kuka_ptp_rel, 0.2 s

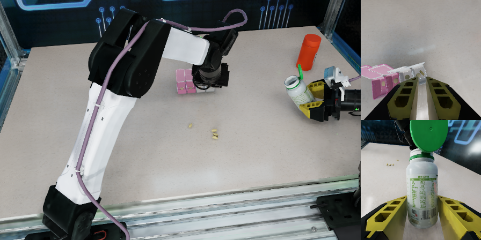R joints -29 108 42 -21 -75 -97, 307 -289 52, 47 84 -26, 88 -44 17, 49. L joints -44 130 96 -20 -15 -21, 437 -56 44, 59 -20 -78, -31 -95 0, 14. Camera -294 136 620, 71 -9 -70, -14 -99 -1

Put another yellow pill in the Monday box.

R: GRIP(35.1)
L: PTP_REL {A1 -0.47, A2 -2.30, A3 0.22, A4 -3.68, A5 -0.02, A6 -0.25}
L: GRIP(12.7)
